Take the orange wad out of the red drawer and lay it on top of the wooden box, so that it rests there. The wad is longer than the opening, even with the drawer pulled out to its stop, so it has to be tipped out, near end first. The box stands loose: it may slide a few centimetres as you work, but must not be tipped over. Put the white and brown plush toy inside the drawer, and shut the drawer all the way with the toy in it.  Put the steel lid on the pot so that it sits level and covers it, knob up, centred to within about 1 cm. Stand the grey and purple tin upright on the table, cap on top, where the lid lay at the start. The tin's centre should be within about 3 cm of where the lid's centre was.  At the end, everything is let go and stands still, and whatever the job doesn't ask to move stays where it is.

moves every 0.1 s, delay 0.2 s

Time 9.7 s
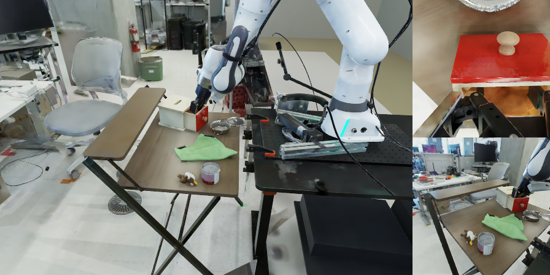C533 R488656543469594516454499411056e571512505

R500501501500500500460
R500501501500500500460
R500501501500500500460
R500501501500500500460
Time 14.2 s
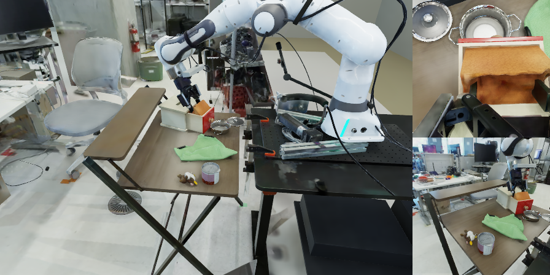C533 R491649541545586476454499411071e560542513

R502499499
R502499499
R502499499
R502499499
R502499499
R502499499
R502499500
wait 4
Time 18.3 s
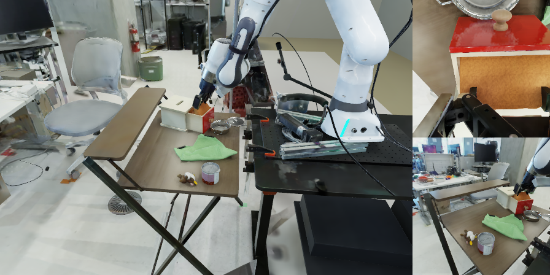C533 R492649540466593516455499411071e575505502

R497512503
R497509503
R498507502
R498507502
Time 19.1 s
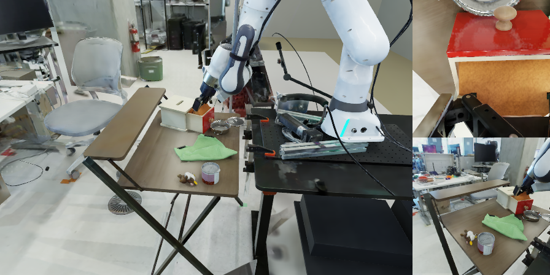C533 R491651541462590519454500411071e573508502

R497505502
R498504502
R499503501
hold
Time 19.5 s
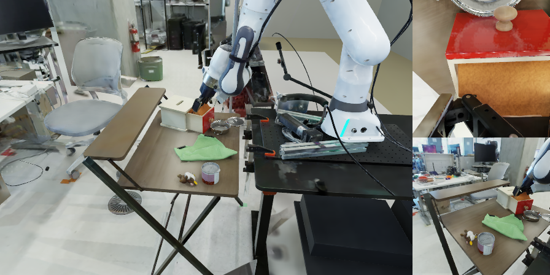C533 R490652541462590520453500411071e572509502

hold
hold
hold
R501500500499499499460
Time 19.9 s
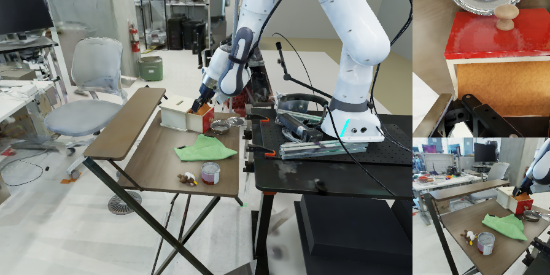C533 R490653541462590520453500412071e571510502

R501500500499499499460
R501500500499499499460
R502500499499500499460
R503501499499500499460
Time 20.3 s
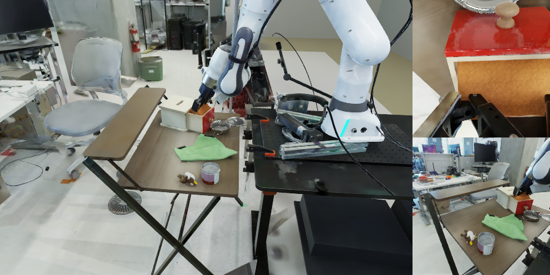C533 R490653542461590520454500411058e571510502

R503501499499500499460
R503501499499500499460
R503501499
R503501499
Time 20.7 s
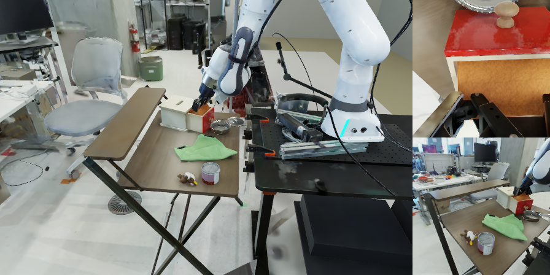C533 R489652542461590520454500411056e571509502

R503501499
R503501499
R503500499497500495490
R504499498495501491490
R505498498493501487490
R505497498491501484490
R505498497490500482490
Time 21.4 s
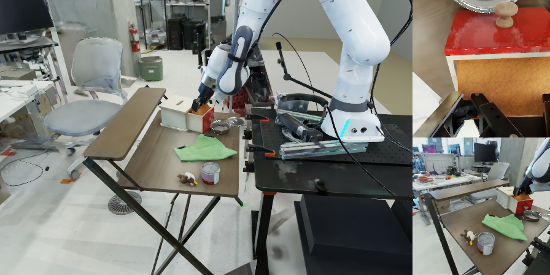C533 R489652542464592519453500412055e572509502

R505498497489500481490
R505499497489499481490
R504500497489499480490
R503500498488498480490
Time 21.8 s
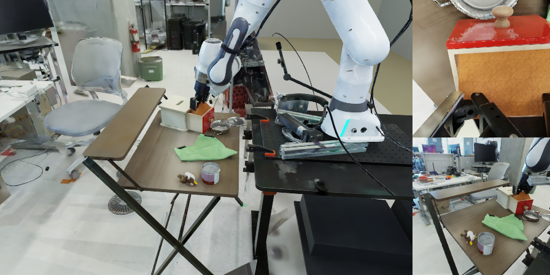C533 R490652541481598511451500413055e573508503

R500500498488498481490
R497499499488498482490
R495497499489498482490
R495496498488498482490
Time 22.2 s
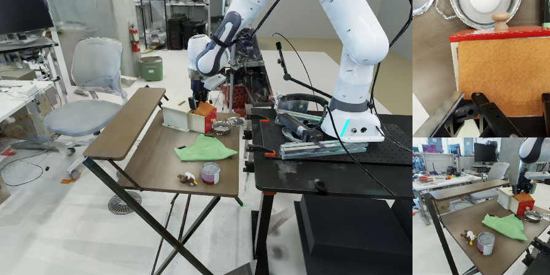C533 R493653541502600500451501413054e572510505

R494495498488498483490
R493493498488498483490
R492492498487498483490
R492491498487498483490
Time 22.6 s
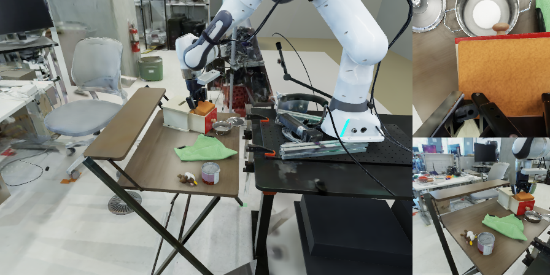C533 R495652540521597490451502413054e568517507

R491491498487498483490
R490493498490499489490
R489495499493499494490
R488496499495499499490
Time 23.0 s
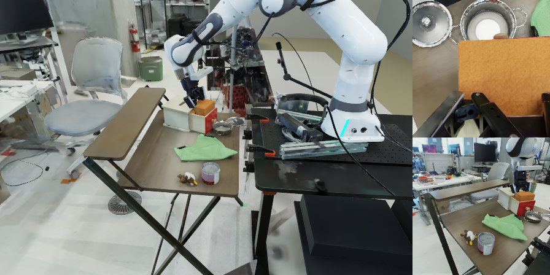C533 R496650540539590481451503413054e564527510

R488495499496499501490
R489494498496499502490
R490494498497499502490
R491495498497499502490
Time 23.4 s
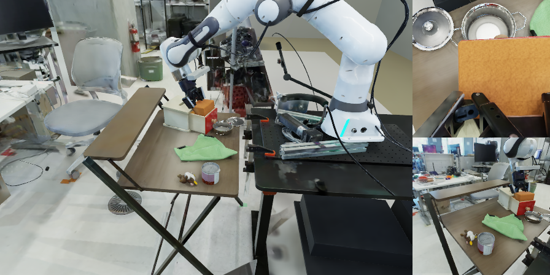C533 R496651540543588479451503413054e562533512

R494495498
R497496498
R499497497
R501498497
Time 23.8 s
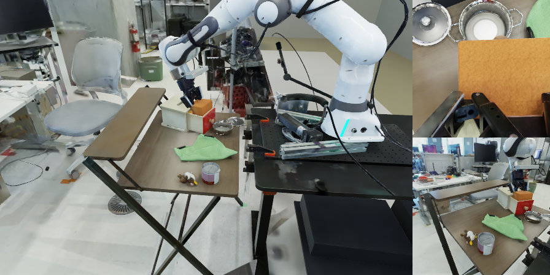C533 R493650540542588478452501412054e562535512

R501499497
R501499497
R501499497
R502499497
R502499498
R502499498
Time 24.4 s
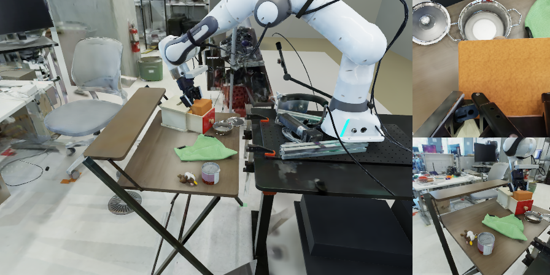C533 R493649540542588477452500412054e562535513

R502499499
R502499499
R502499499
R502499499
R502499499
R502499499
R502499499
R502499499
R502493500
R502488500499500498490
R501476501
R501466502
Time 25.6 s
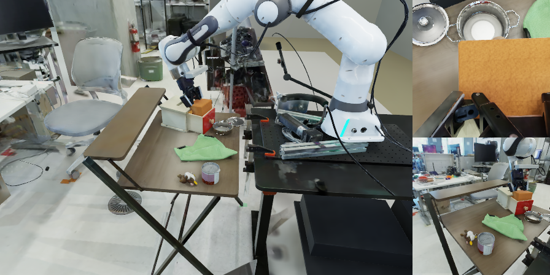C533 R493649539542588476452499412054e562534512

R498458504
R496453505
R496463505
R498476505
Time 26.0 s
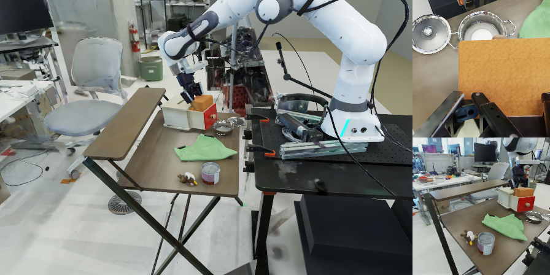C533 R494642538544586475452499412054e563532512

R499490504
R500498504
R500502504
R499502505
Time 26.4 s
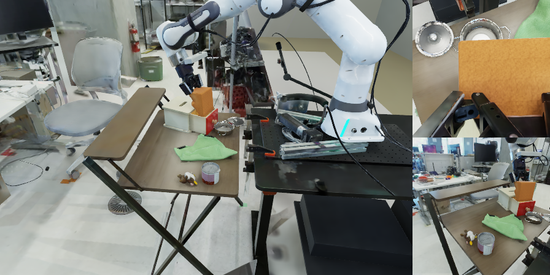C533 R494634538543587475452498412054e564528512

R498502505
R498501505
R498502505
R498501504
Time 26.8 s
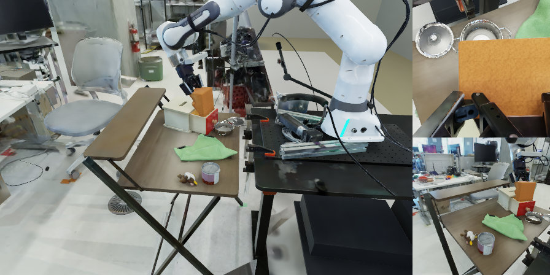C533 R494634538544586475452499412054e564528512

R497501503
R497502502
R497502502
R497501502
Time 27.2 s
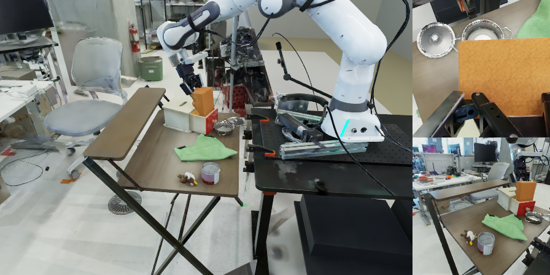C533 R494634539544586475452499412054e564528512

R498501501
R498501501
hold
hold
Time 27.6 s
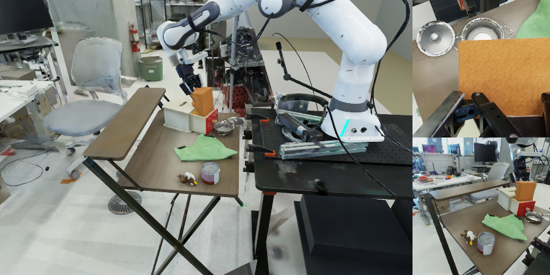C533 R494634539543587475452499412054e564528512

hold
R499485501
R500469501
R499462501504500506490
R502458501507499512490
R504462501511499519490
R511468499513499523490
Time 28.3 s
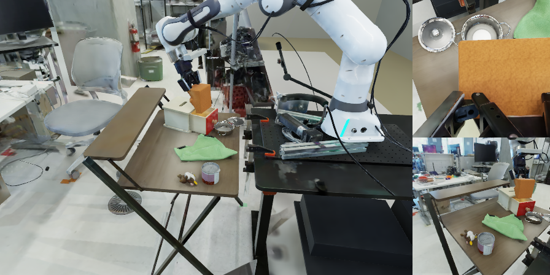C533 R490629541539589477452498412054e566524511

R516475497515498525490
R520480496515498525490
R520485496515498526490
R517489497515498526490
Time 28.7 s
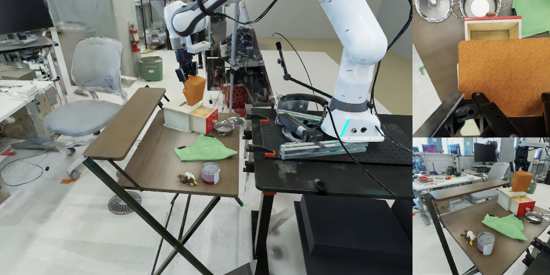C533 R484621544515598490453498412054e574508506

R512494499515498526490
R507497500515499526490
R501501502515499527490
R496504503515500527490
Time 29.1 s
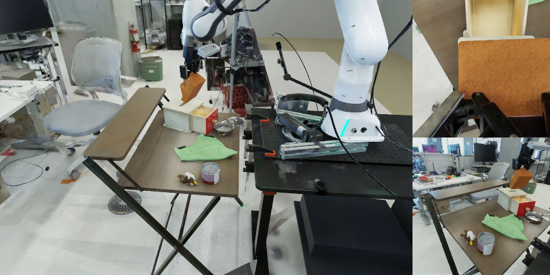C533 R482618546486599506454499411054e584496502

R493506505515500527490
R490507506515500527490
R488512505514499527490
R487516505514499526490
